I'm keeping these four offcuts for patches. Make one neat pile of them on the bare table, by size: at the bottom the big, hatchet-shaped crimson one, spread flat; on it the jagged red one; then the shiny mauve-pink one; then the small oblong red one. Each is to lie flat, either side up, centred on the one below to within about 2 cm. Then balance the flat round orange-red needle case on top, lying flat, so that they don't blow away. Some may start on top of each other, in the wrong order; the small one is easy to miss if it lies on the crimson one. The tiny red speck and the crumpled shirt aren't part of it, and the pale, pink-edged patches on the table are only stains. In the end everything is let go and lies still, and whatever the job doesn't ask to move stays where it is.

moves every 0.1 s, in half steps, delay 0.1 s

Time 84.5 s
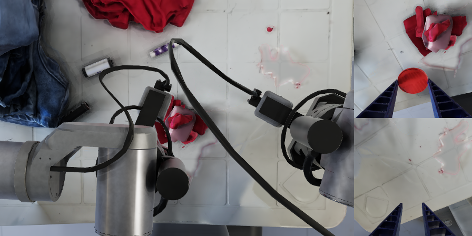C594 R554688234500600500545500589032e605593214 L486691225499600500594501466049e423615223

L545510536
L544514533
L538514529
L521508520
L515512513
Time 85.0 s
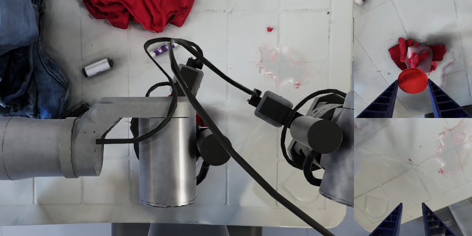C594 R554688234500600500545500589032e605593214 L494694231500600501594500467049e432615226

L515516511e517494507
L513518511e517494507
L507516511
L508512507
L504512504
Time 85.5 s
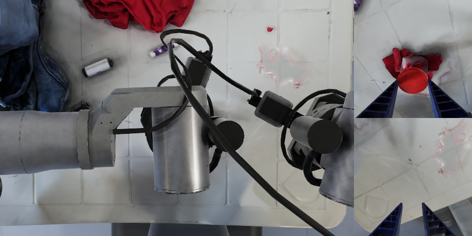C594 R554688234500600500545500589032e605593214 L498697234500600500594500467049e436614227

L500512502
L498514500
L498514498
L498512498
L498508498
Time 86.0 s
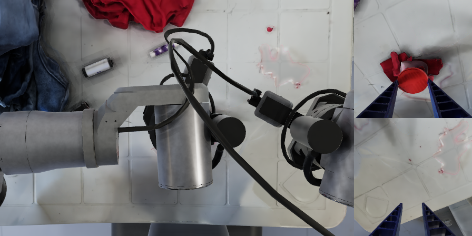C594 R554688234500600500545500589032e605593214 L498700234500600501594500467049e437615227

L498506498
L498504498
L498502498
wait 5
L500502500498500500514
L500502500498500500513
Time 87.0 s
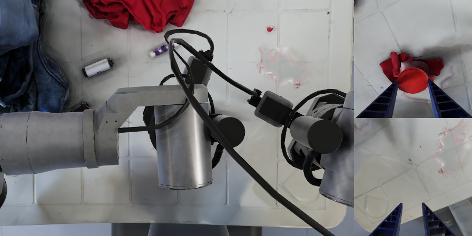C594 R554688234500600500545500589032e605593214 L498700234500600500594500466056e436615227

L500480500500500500509
L502460500
L483446507502502498524
L463440509506502496524
L441440510508502497512
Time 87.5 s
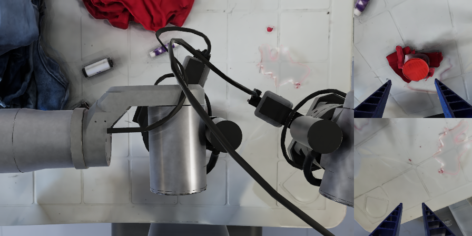C594 R554688234500600500545500589032e605593214 L492689235501600503594500466084e429610228

L431438509508504495500
L431450507508504497500
L437460505506504496500
L446468504504504496500
L451472506506502496500
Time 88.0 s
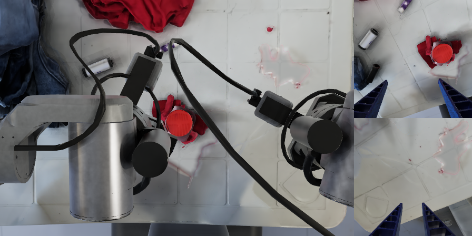C594 R554688234500600500545500589032e605593214 L475678237504600509593500463084e411603225

L460476503
L466480503504502498500
L472484504
L484490503
L488492503
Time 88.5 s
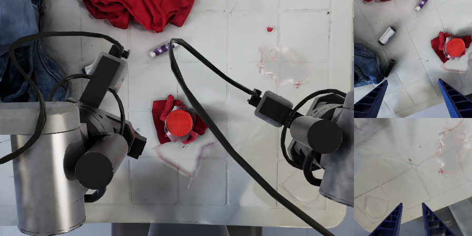C594 R554688234500600500545500589032e605593214 L468675237505599512593500462084e402598222

L486490503502500498500
L484492503
L488494503
L492494503
L492492501502502498500
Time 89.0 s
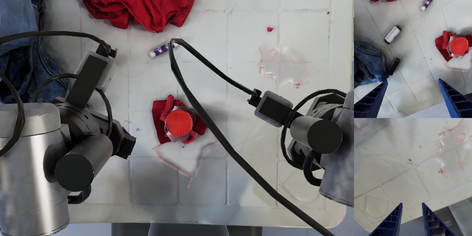C594 R554688234500600500545500589032e605593214 L465673238505599513593500463084e399595220

L490494501
L490494503
L496496504
hold
hold
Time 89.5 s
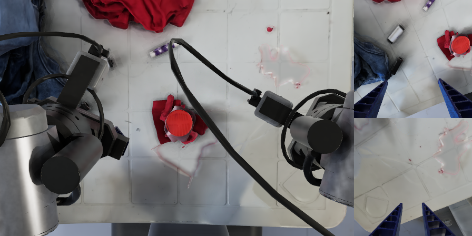C594 R554688234500600500545500589032e605593214 L463672238506599514592500462084e397594219

hold
hold
hold
hold
hold
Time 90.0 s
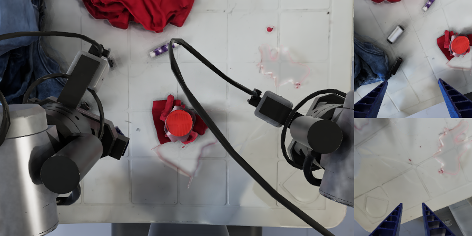C594 R554688234500600500545500589032e605593214 L463672238506599514592500462084e397594219

hold
hold
hold
hold
hold
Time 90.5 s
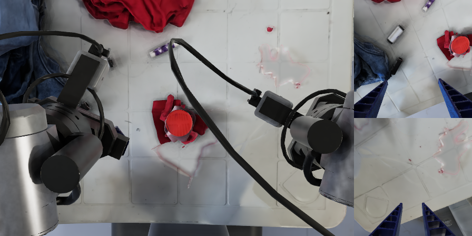C594 R554688234500600500545500589032e605593214 L463672238506599514592500462084e397594219

done
